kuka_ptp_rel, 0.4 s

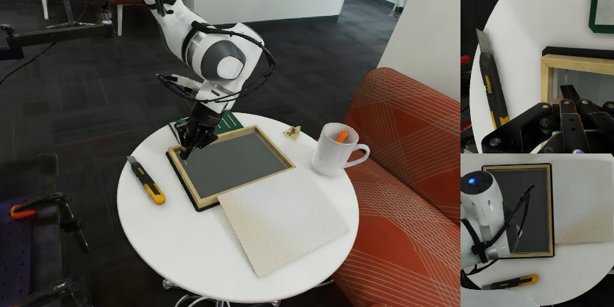R joints 2 44 14 -101 -5 117 103, 500 154 24, -48 -2 -88, 88 4 -48, 3. Camera 326 -390 551, 37 64 -67, 90 -43 9

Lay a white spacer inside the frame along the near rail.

PTP_REL {A1 0.08, A2 -0.05, A3 -0.06, A4 -0.15, A5 0.15, A6 0.06, A7 0.17}
GRIP(16.3)
